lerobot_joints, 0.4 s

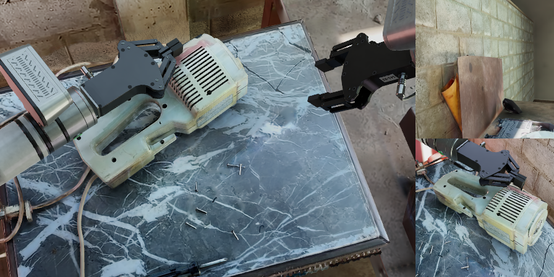R joints 37 69 -73 -85 -89 -98 148, 403 -204 152, 31 53 -79, 87 -49 1, 45. L joints -50 -111 77 41 72 61 -85, 521 -44 112, 41 -91 -10, -91 -41 -3, 3. Camera 119 21 790, 36 -10 -93, -26 -96 0
{"right_j1.pos": 36.9, "right_j2.pos": 69.0, "right_j3.pos": -72.8, "right_j4.pos": -85.3, "right_j5.pos": -88.9, "right_j6.pos": -98.4, "right_j7.pos": 147.9, "right_grip.pos": 73, "left_j1.pos": -49.7, "left_j2.pos": -111.3, "left_j3.pos": 77.3, "left_j4.pos": 41.4, "left_j5.pos": 72.3, "left_j6.pos": 61.4, "left_j7.pos": -85.3, "left_grip.pos": 5}

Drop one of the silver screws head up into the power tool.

{"right_j1.pos": 36.9, "right_j2.pos": 69.0, "right_j3.pos": -72.8, "right_j4.pos": -85.3, "right_j5.pos": -88.9, "right_j6.pos": -98.4, "right_j7.pos": 147.9, "right_grip.pos": 74, "left_j1.pos": -50.1, "left_j2.pos": -111.6, "left_j3.pos": 76.9, "left_j4.pos": 39.5, "left_j5.pos": 71.8, "left_j6.pos": 61.8, "left_j7.pos": -83.5, "left_grip.pos": 0}
